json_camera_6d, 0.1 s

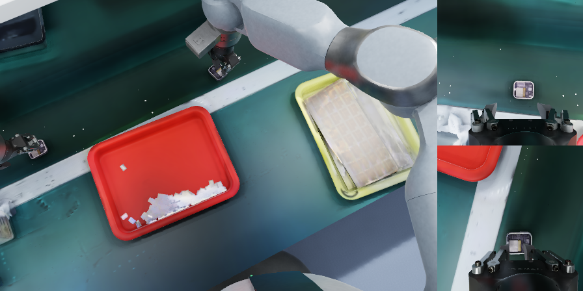R 6 -195 1008, -3 24 97, -67 -72 16, 23. L -445 23 887, -13 9 99, 84 -52 16, 69. Camera 938, 0 -28 -96
{"right": {"position": [0.006, -0.195, 1.008], "rotation": [-0.738, 0.649, -0.186, -0.674, -0.721, 0.158], "gripper": 0.023}, "left": {"position": [-0.445, 0.023, 0.887], "rotation": [-0.529, -0.848, 0.011, 0.839, -0.522, 0.156], "gripper": 0.069}}

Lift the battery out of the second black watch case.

{"right": {"position": [0.006, -0.195, 1.008], "rotation": [-0.738, 0.648, -0.188, -0.674, -0.721, 0.159], "gripper": 0.015}, "left": {"position": [-0.445, 0.023, 0.887], "rotation": [-0.530, -0.848, 0.012, 0.839, -0.522, 0.155], "gripper": 0.069}}
